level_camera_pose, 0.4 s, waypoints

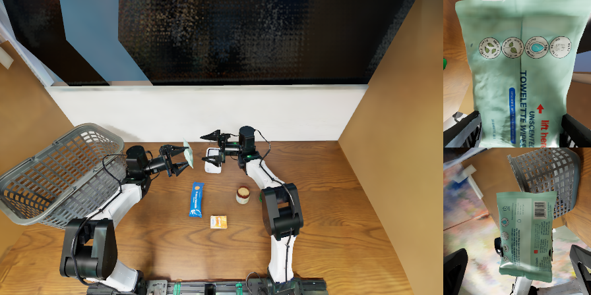R -71 608 505, -100 4 6, 2 93 -36, 96. L -137 606 463, 90 6 43, -10 -94 34, 65. Camera 916, 0 77 64, 100 0 0
R482652376400504506502593464096 L466651366590506543490406534065

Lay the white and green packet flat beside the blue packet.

R482652376400504507502593465096 L466649366590505543490406532054
